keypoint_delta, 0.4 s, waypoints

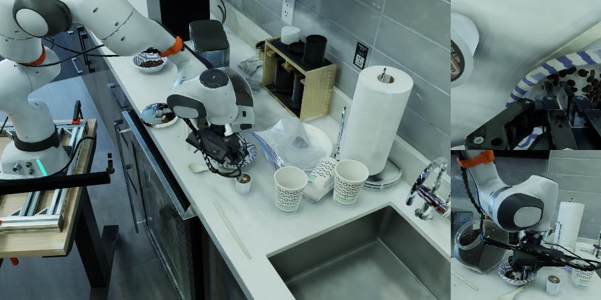R 29 904 997, 16 97 18, -72 -1 70, 13. Camera 921, 0 65 76, 100 0 0

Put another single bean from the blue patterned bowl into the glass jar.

R499503499496499502502499496
